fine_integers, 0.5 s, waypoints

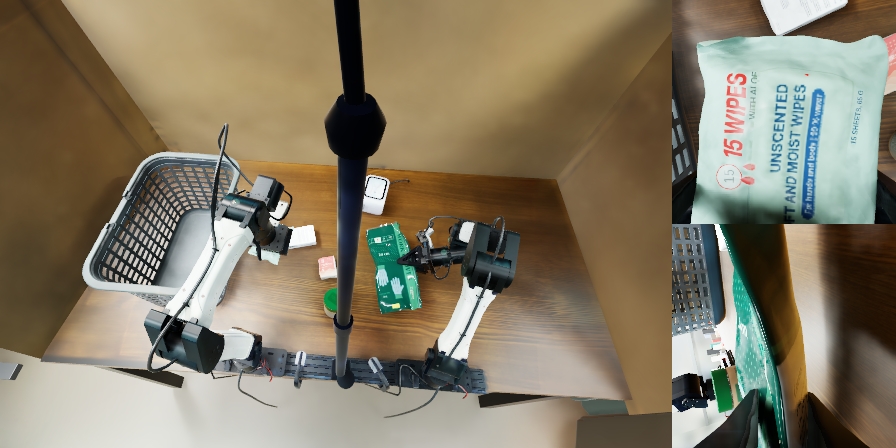R 317 -176 65, -4 91 -40, 1 -40 -92, 25. L 254 207 243, 28 1 -96, -16 -99 -6, 75. Camera -147 15 979, 54 3 -84, 8 -100 1
31660,-17563,6493,-19858,-324,322,2512,25403,20740,24250,-30663,2561,-4330,7502

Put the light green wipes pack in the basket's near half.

33035,-22035,6671,-19810,1474,-772,2238,26018,28504,33691,-29605,1479,-5931,7134
